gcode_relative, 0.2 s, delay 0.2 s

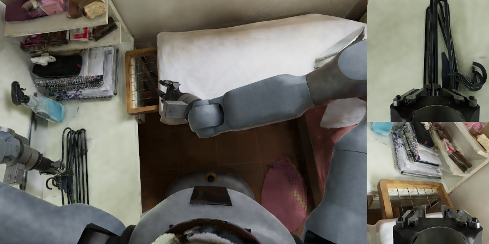R 458 182 117, 57 59 -57, 80 -24 55, 30. L 136 547 -1, -23 -21 -95, -19 97 -17, 6. Camera 143 0 869, 23 11 -97, 3 -99 -11

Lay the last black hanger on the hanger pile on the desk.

T1 G91 G1 X0.0 Y0.0 Z0.0 A0.0 B0.0 C0.0 S30.5
T2 G91 G1 X0.5 Y0.2 Z-10.2 A0.0 B0.0 C0.0 S0.0
